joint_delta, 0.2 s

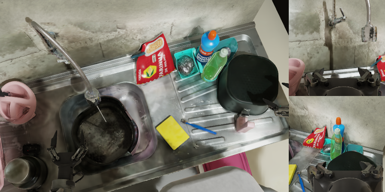R joints 41 -54 -64 123 55 -33 -51, 296 -462 279, 75 29 -59, 37 -93 1, 89. L joints 112 -64 -48 -137 -28 9 6, 373 239 200, 95 -24 -18, -24 -97 3, 89. Camera 123 40 1238, 28 -8 -96, -28 -96 0

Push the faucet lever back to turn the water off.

L410545465508441552513469
